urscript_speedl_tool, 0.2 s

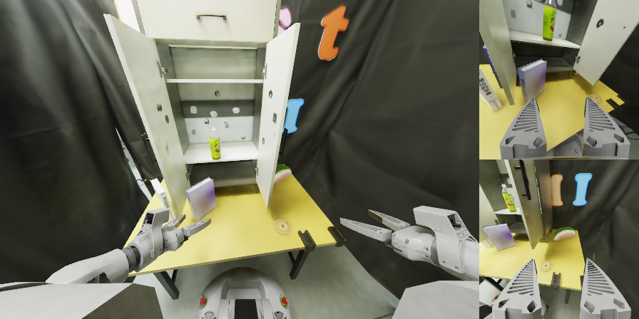R 423 422 310, -22 49 84, 97 -1 26, 119. L -182 496 356, 36 49 79, 93 -20 -30, 119. Base. Camera 765, 0 51 86, 100 0 0

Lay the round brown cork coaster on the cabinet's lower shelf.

speedl(in_tool([0.000, 0.000, 0.000, 0.00, 0.00, 0.00]), a=5) # right
rq_move(2) # right
speedl(in_tool([0.000, 0.000, 0.000, 0.00, 0.00, 0.00]), a=5) # left
rq_move(2) # left
set_base([0.045, -0.020, -0.01])
